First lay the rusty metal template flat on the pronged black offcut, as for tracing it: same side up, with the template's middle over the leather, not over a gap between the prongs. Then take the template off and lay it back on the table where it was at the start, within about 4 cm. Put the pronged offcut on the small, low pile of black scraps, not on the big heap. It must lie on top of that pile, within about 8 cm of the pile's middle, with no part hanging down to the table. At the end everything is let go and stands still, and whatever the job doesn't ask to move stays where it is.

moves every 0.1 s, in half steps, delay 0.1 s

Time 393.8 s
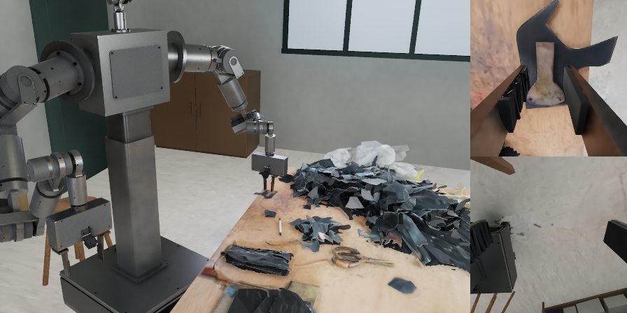C520 R397676514498600498436497423096e350657542 L539718738500600501412500547029e524652815 E500552

L500478497
L502490499
hold
hold
hold
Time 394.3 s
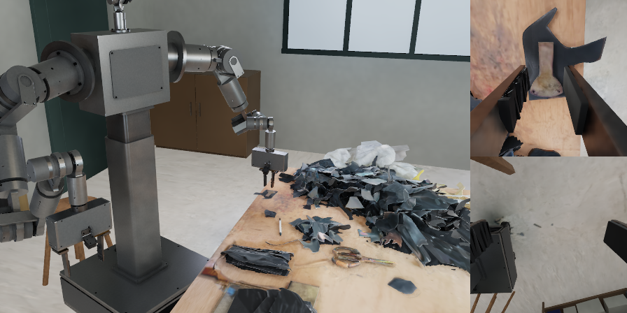C520 R397676514498600498436497423096e350657542 L539714738500600500412500547029e524652815 E500552

L502510499
L502520499
L500534500
L500544500
L498534501
L498520501
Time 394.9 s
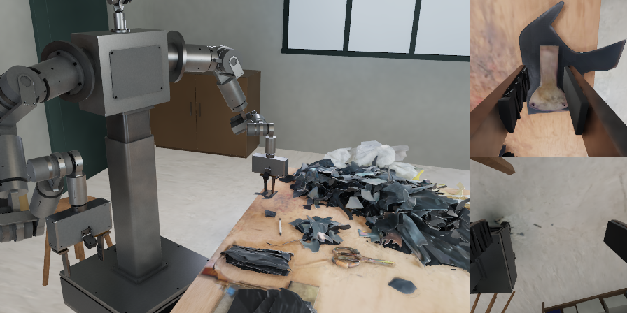C520 R397676514498600498436497423096e350657542 L540721737500600500411500546029e523653815 E500552

L500512500e484508500
L500508500e483508498
L498506501
hold
hold
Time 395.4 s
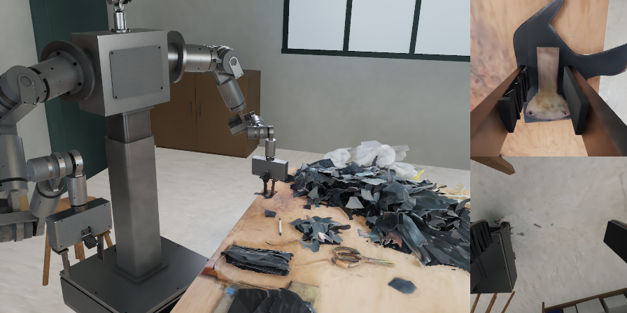C520 R397676514498600498436497423096e350657542 L540724737500600500411500547029e521654815 E500552

hold
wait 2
L500500500500500500481
L500500500500500500481
L500500500500500500493
L500500500500500500494
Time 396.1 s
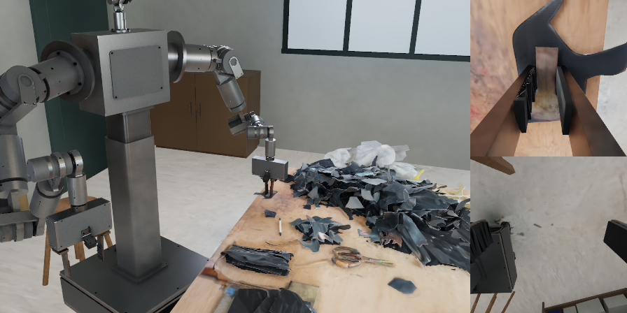C520 R397676514498600498436497423096e350657542 L540724737500600500412500547017e521654815 E500552

L500500500500500500494
L500500500500500500504
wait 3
L500498500
L500494500
L500490500
L500486500
L502490499
hold
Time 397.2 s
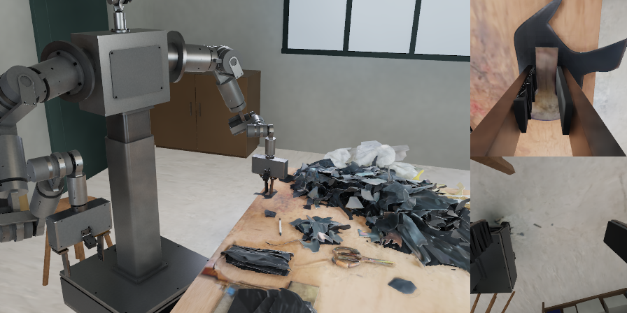C520 R397676514498600498436497423096e350657542 L540722738500600501412500547017e521654815 E500552

hold
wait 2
L501490489
L504482479
L510480448
L513480425499502498500
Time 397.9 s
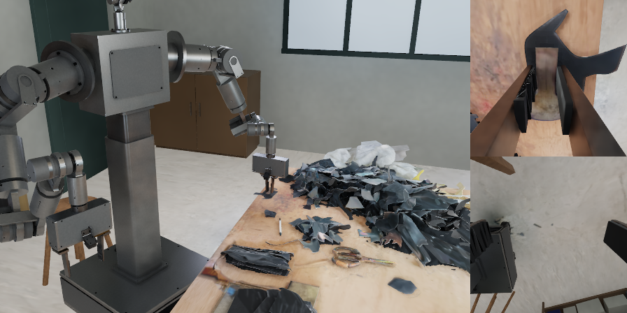C520 R397676514498600498437497423096e351657542 L541719734500600501411500546017e523655810 E500552

L520484394497504500500
L523490379498504501500
L525498372499504498500
L525506375499506498500
L518516398
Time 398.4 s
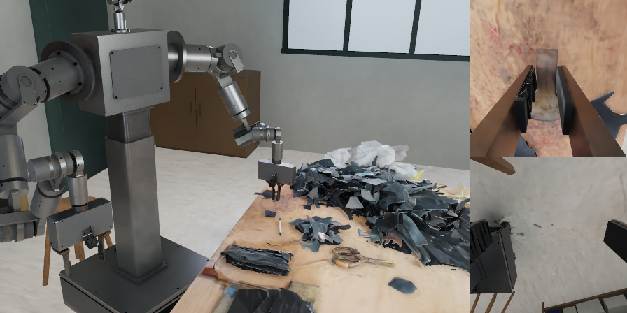C520 R397676514498600498437497423096e351657542 L546718706500600500413500549017e528659783 E500552

L514524422500504500500
L507526455
L504522479500504500500
L501514494
L499508498
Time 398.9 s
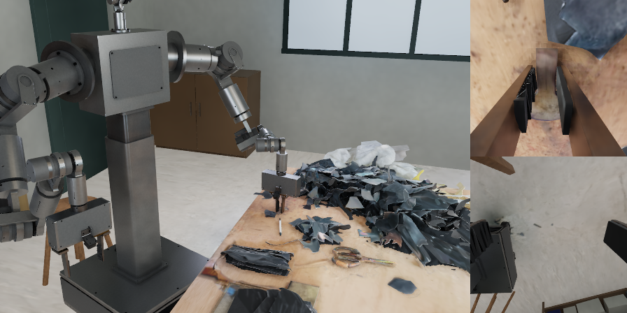C520 R396676514498600498436497423096e350657542 L549723691500600500415500552017e529658768 E500552

L500504500
L500502500
hold
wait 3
L500500500500500500514
L500500500500500500511
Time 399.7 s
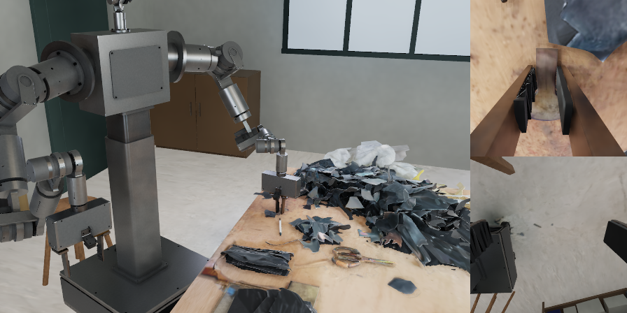C520 R396676514498600498436497423096e350657542 L549724691500600500415500553021e529659768 E500552

hold
hold
L498486504
L499472508
L498464533
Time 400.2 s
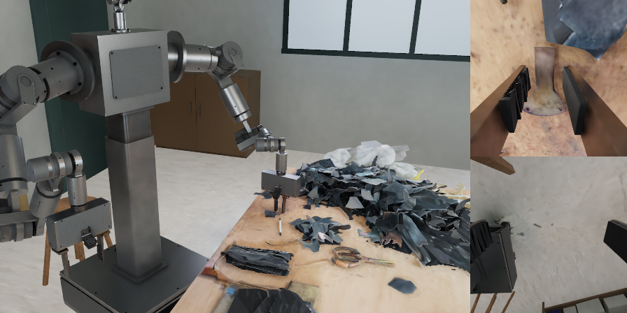C520 R396676514498600498436497423096e350657542 L548723691500600500415500553028e529658768 E500552

L494460556500496500500
L491468587500496500540
L489474610500496500540
L489486623500496500526
L489494625500496500510
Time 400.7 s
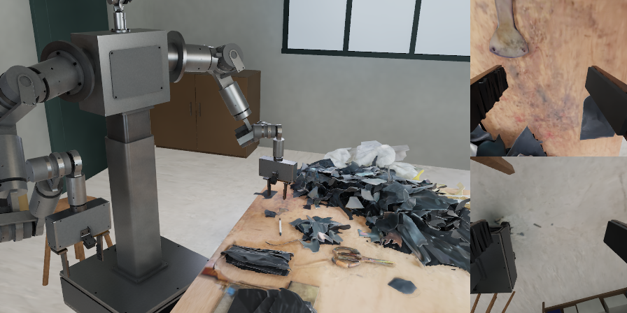C520 R396676514498600498436497423096e350657542 L546714712500600500414500551071e529658787 E500552

L488502624
L488508618501496502500
L490512599
L492516579502496499500
L494516549e473488546
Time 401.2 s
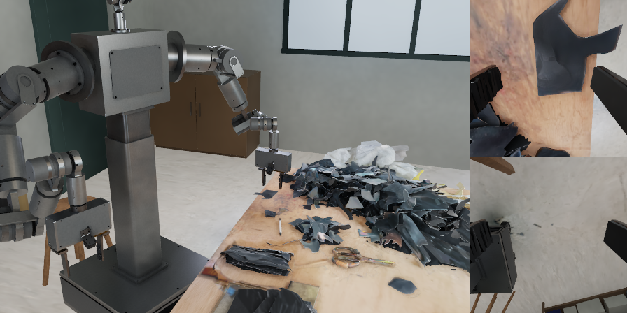C520 R396676514498600498436497423096e350657542 L543715740500600500412500548077e524651816 E500552

L494514528e477498522
L498508510
L500502503
hold
hold
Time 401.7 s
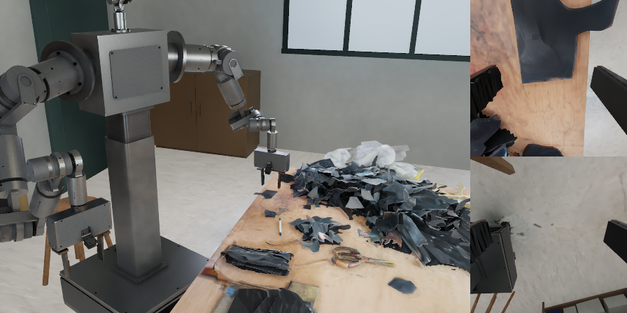C520 R396676514498600498436497423096e350657542 L543717746500600500412500547077e520650822 E500552

L500516500
L500530500
L498532501
L498528501
L498518501
L498508501
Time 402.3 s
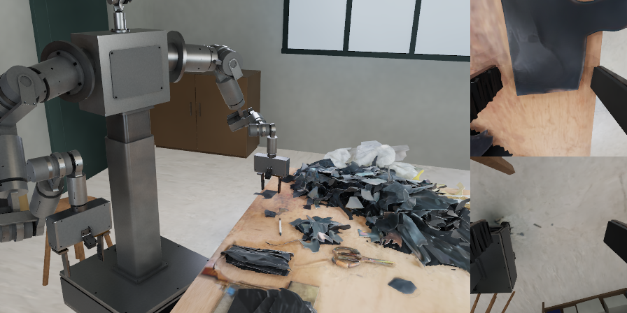C520 R396676514498600498436497423096e350657542 L543724746501600500412501547077e519651822 E500552

L500504500
hold
Le489506496
Le489506496
hold
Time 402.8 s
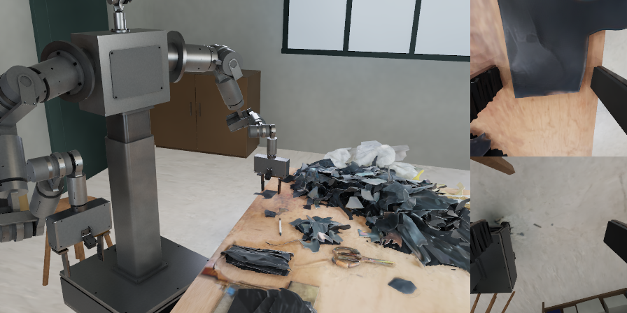C520 R396676514498600498436497423096e350657542 L543724746501600500412500547077e517651822 E500552

hold
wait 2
L500502500500500500460
L500502500500500500460
L500500500500500500460
L500500500500500500460
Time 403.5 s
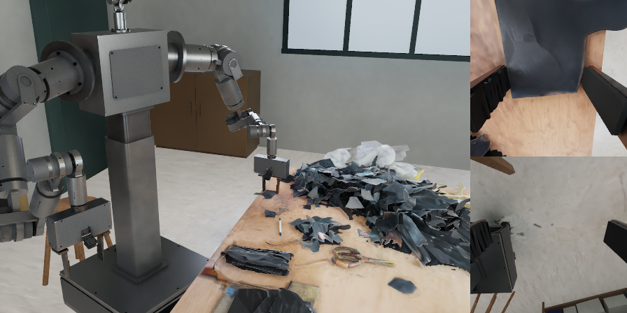C520 R396676514498600498436497423096e350657542 L543725746500600500412500547063e517652822 E500552

L500500500500500500460
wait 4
L500496500
L500494500
L500490500
L500484500
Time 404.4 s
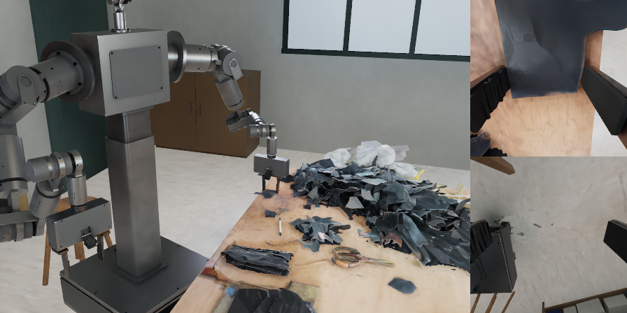C520 R396676514498600498436497423096e350657542 L542724746500600500412500547063e517652822 E500552

L500490500
hold
hold
hold
L503486497
L503474495
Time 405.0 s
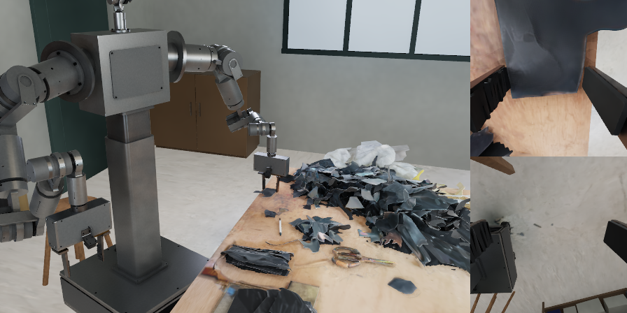C520 R396676514498600498436497423096e350657542 L542722746500600500412500547063e518652821 E500552

L514460473
L522448454
L536448424
L546452404
L551458392
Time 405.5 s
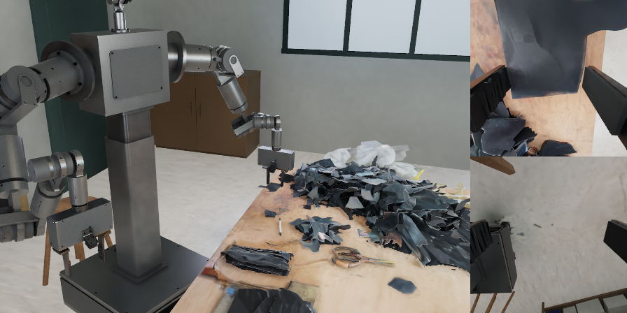C520 R397676514498600498437497423096e351657542 L548710735500600501412500547063e525654808 E500552

L553466388
L555474383e536502370
L555478383e533494373
L552482383
L553488385
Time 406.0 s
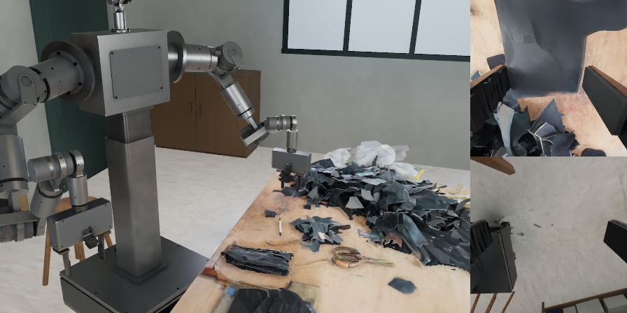C520 R397676514498600498437497423096e351657542 L562704705500600500411500546063e536655776 E500552

L553492385
L553494385
L553500388
L553504388
L550510390
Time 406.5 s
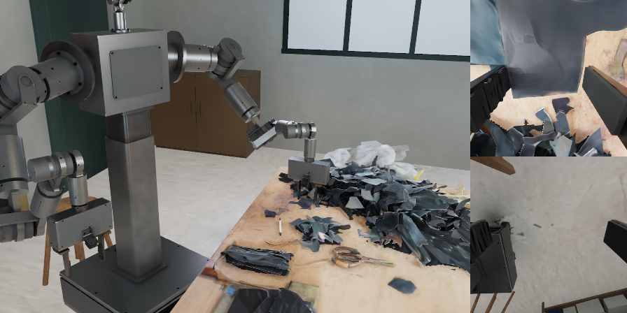C520 R397676514498600498437497423096e351657542 L577704675500600500411500546063e542645746 E500552

L547516395
L535524420
L526528440
L513526466500500500464
L504520486501500502473
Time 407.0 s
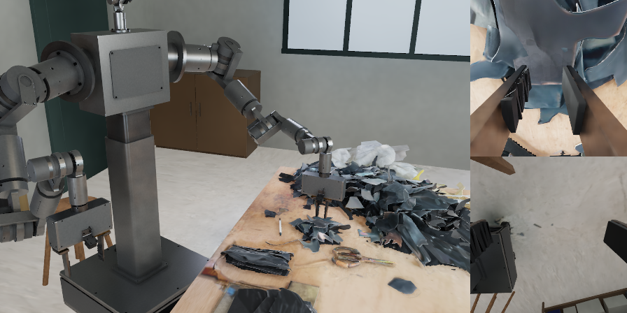C520 R397676514498600498436497423096e351657542 L586710653500600500411500547015e542630721 E500552

L502514496
L500500500
L500500500
hold
hold
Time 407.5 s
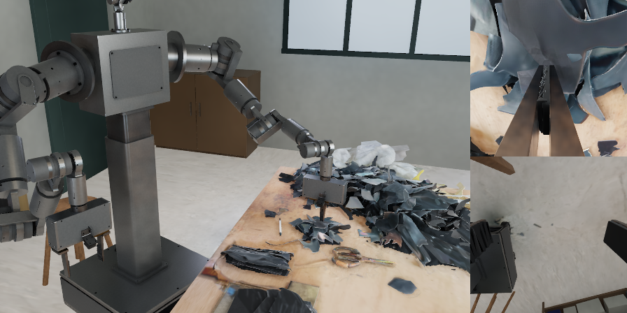C520 R396676514498600498436497423096e350657542 L587713652500600500412500547000e541627717 E500552

hold
hold
L500488500
L500474500
L496454501
L491438502
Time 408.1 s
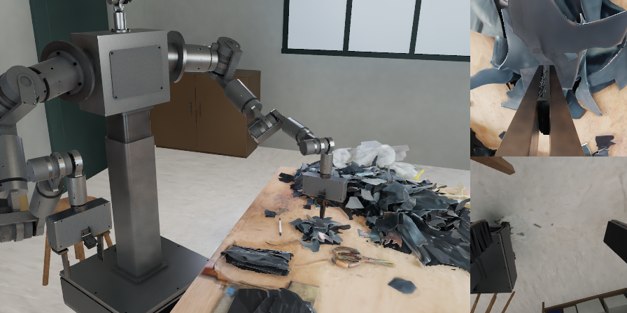C520 R396676514498600498436497423096e350657542 L586708652500600500412500547000e542627718 E500552

L481424505500500500540
L472414507499500498540
L469430507499500498540
L469446507500500500540
L477464503500500500526
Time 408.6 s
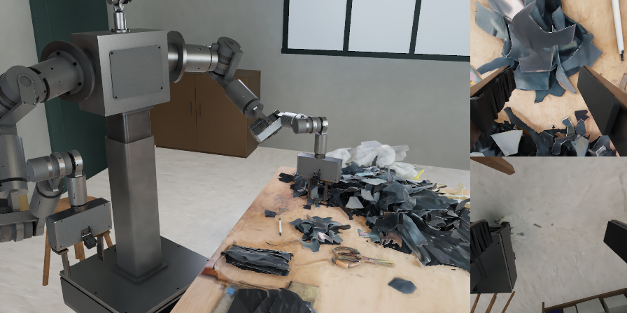C520 R396676514498600498436497423096e350657542 L580689653500600500412500547064e544629723 E500552

L486480501499498498506
L493492501
hold
hold
hold
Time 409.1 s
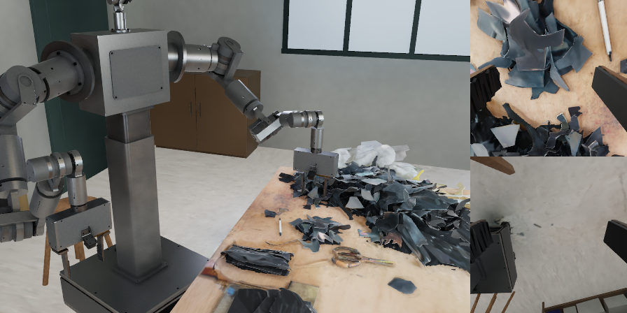C520 R396676514498600498436497423096e350657542 L577685654501600500412501547080e544630724 E500552

hold
hold
hold
hold
hold
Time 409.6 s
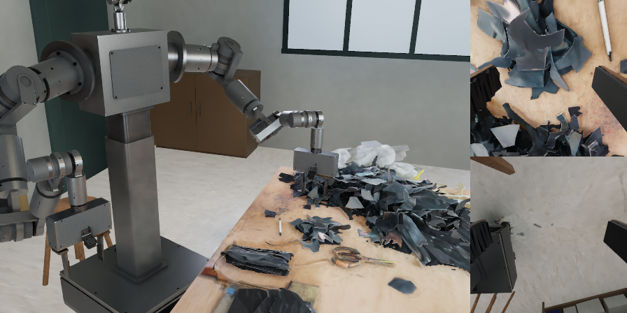C520 R396676514498600498436497423096e350657542 L577685654501600500411501547080e544630724 E500552

hold
hold
hold
hold
hold
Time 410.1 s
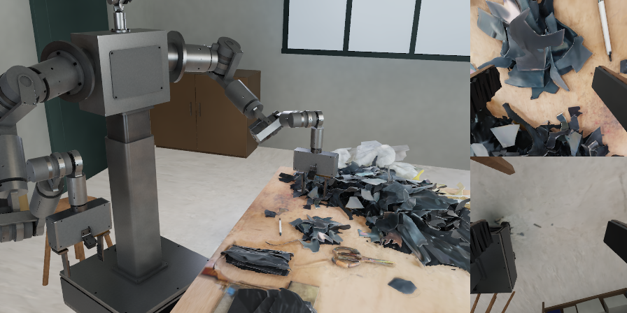C520 R396676514498600498436497423096e350657542 L577685654501600500411501546080e544630724 E500552

done
